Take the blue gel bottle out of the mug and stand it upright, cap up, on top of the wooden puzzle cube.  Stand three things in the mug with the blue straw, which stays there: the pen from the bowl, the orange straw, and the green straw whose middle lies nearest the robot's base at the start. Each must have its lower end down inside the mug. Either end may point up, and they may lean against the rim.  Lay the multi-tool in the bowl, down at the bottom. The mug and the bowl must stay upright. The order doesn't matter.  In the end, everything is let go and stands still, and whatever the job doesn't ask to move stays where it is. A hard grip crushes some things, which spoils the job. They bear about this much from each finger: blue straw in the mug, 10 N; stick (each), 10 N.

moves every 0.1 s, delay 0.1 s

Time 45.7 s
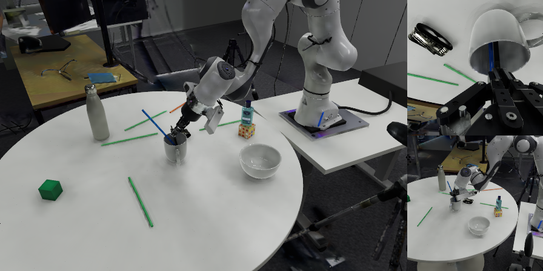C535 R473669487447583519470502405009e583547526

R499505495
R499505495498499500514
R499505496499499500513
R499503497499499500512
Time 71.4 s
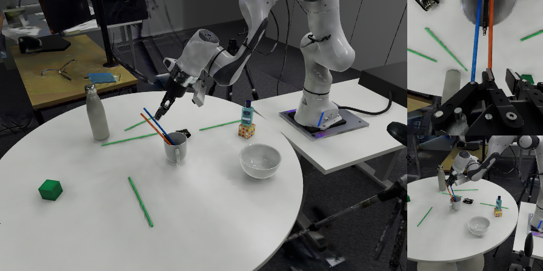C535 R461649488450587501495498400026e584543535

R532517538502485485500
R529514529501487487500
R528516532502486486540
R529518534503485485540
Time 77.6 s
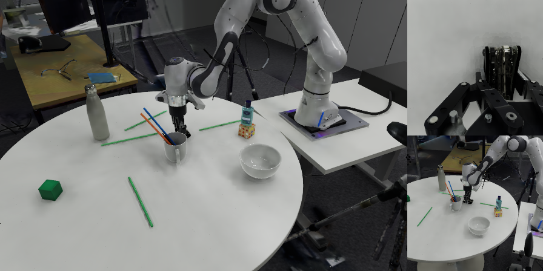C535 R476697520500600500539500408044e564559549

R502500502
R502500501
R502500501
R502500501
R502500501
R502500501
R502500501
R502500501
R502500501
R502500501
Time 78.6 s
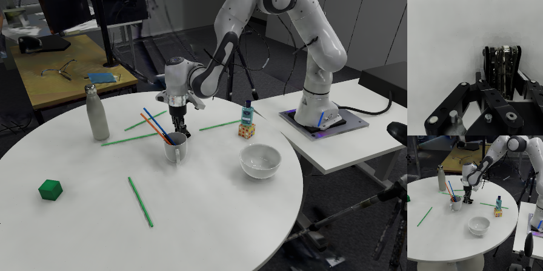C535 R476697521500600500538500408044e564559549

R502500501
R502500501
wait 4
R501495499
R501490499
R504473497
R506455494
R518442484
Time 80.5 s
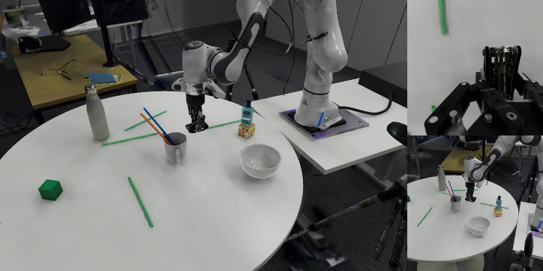C535 R498676506501600501538501408044e584541544

R538474465498503501490
R538474464498503501490
R538475464498503501490
R537476464498503502490
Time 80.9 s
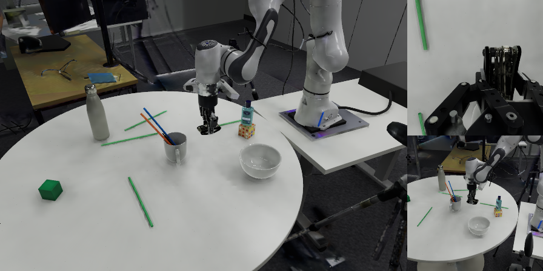C535 R510673498502600502538501407044e592537542

R537477464498503502490
R537479463497503502490
R537480462497503502490
R536480462497503502490
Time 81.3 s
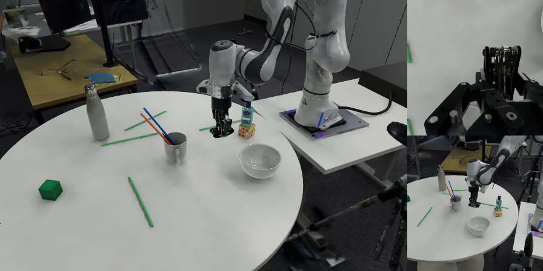C535 R523671489502600502537501407044e600534540

R524482471497502502490
R523483470497502502490
R525484468496503502490
R530485463496503502490
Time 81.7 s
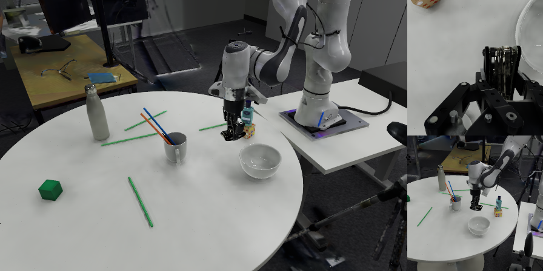C535 R532670483502600503536502407044e605533538

R523485468496503502490
R525486467497502502490
R526487466497502502490
R529488464496503502490
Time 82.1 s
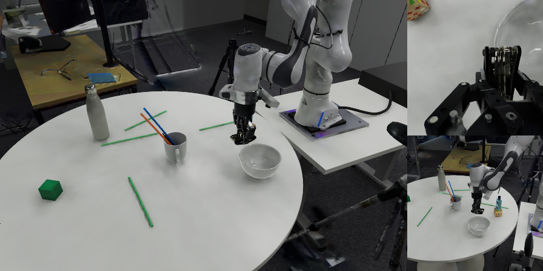C535 R541670477502600503536502407044e609532537

R523488467496503501490
R520490470496502501490
R515492473496502501490
R513493474496502501490
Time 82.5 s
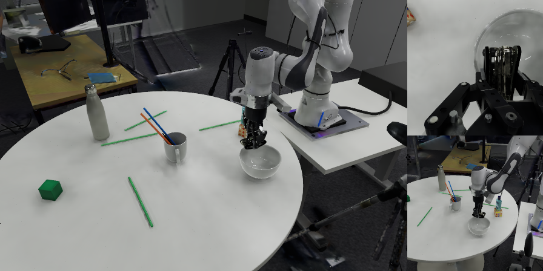C535 R548670471501600503535502406044e611532536

R512494475496502501490
R510493476496502501490
R508493477496502501490
R505492479497502501490
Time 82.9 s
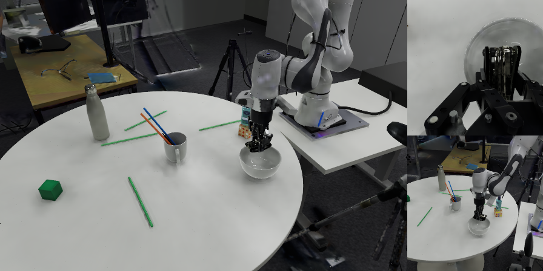C535 R552672469501600503535502406044e612532535

R502494480497502501490
R500497481497502501490
R499499482497501501490
R499500482497501501490
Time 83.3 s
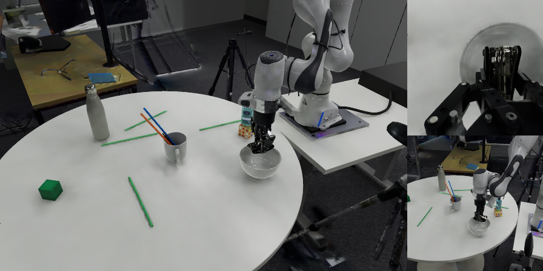C535 R554672468501600502534502406044e612532535

R498498482497501501490
R497496482497500501490
R496494482497500501490
R496494482497500501490
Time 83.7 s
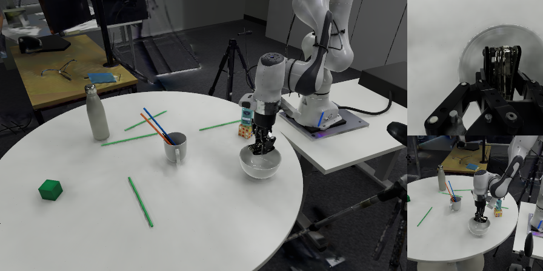C535 R554673468501600502533502406044e611532535

R496493482497500501490
R496494484
R496495487
R497497491
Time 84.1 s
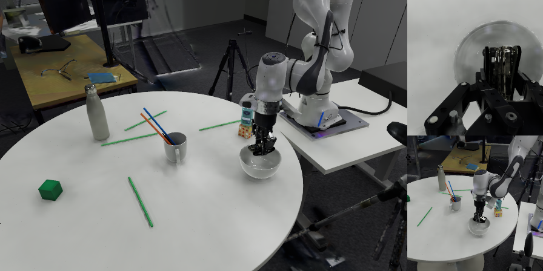C535 R554672465499600500534500406044e611532535

R498499496
hold
hold
hold
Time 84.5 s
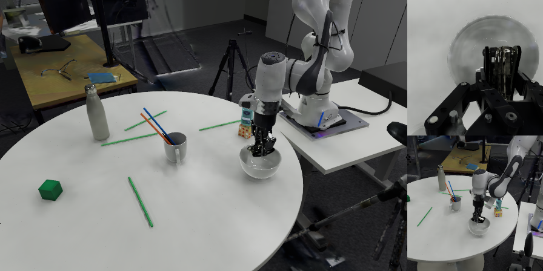C535 R553672463500600499534499406044e610532534

R500500502
R500499502
R500499502
R500499502
R500499502
R500499502
R500499502
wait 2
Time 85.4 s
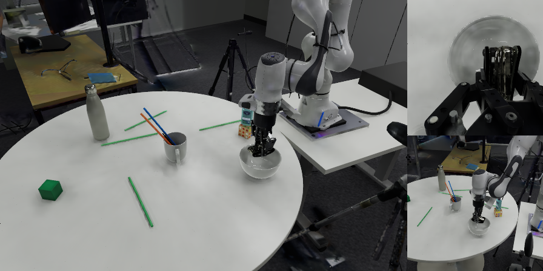C535 R553672463500600500533500406044e610532534

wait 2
R501507502
R501516503
R502530504
R502539504
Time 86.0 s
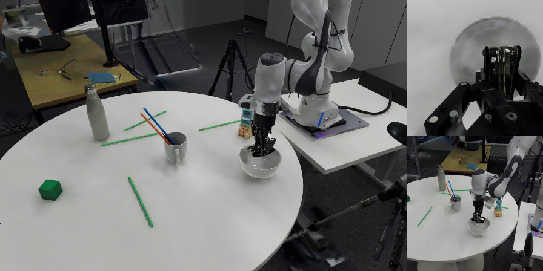C535 R553674464501600500533500406044e608533534

R502543502
R502541499
R503536497
R503529496
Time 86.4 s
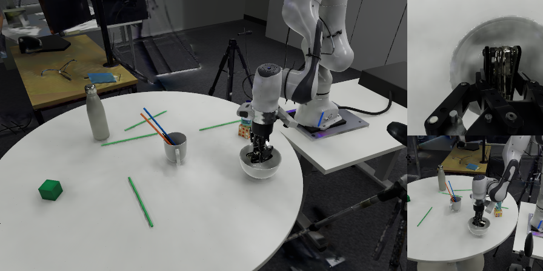C535 R553684466502600501532501405044e600536532

R503523494
R502519494
R501516493498498502490
R501513493498498501490
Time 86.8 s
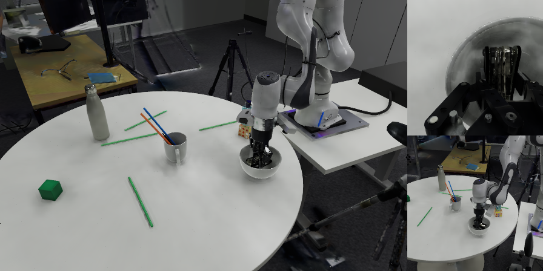C535 R554689467502600502532501405044e596538530

R501513493
R500514493498499502490
R500514493498498502490
R501512493498498502490
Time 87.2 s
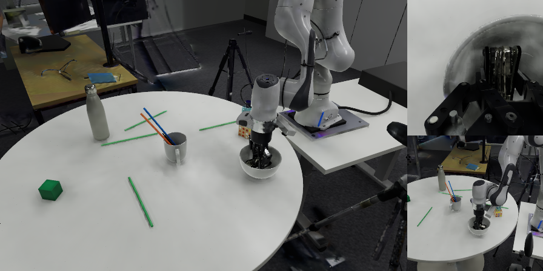C535 R553691467502600502533501405044e594539529

R502509493498499501490
R502507493498499502490
R501506493498499502490
R501506494498498502514
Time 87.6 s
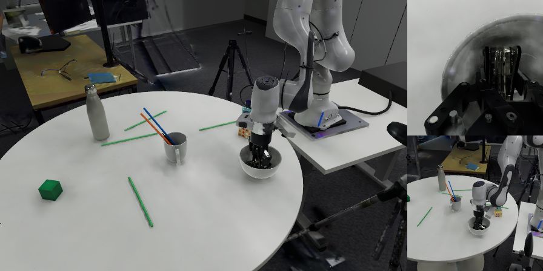C535 R553692466501600502533501405044e593540528

R502505495498499501513
R502504497499499500513
R501503500499500500506
R501502501
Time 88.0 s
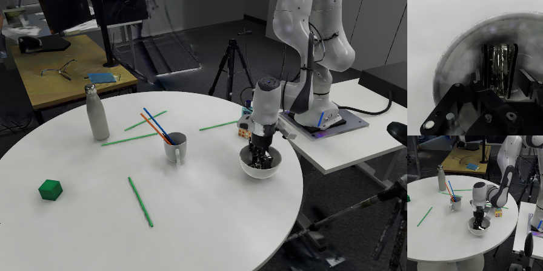C535 R554693464500600500534500406057e592540528

R501502502
R502501502
R502501502
hold
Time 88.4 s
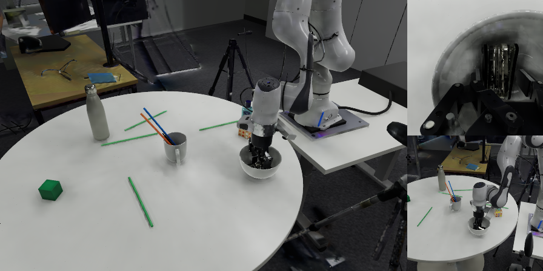C535 R554694465501600500534499406057e592541528

hold
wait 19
R500492500
R500486500
R501470500
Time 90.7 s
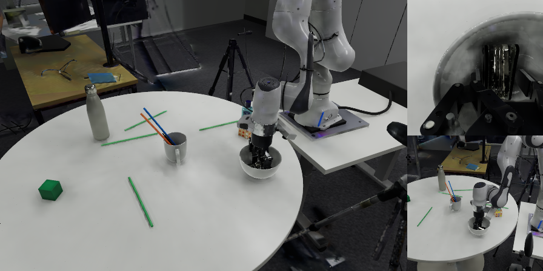C535 R553693465500600499533499406057e594540529

R503456501
R501445509502498497500
R498439518503497496500
R493451530504497495500
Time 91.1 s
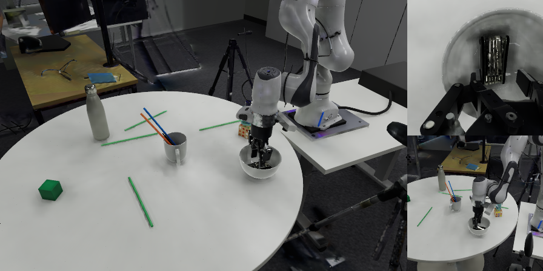C535 R551680465501600499532499405057e601535532

R489466538504497493500
R488480542503497492500
R493490531502497492500
R492495530501497491500
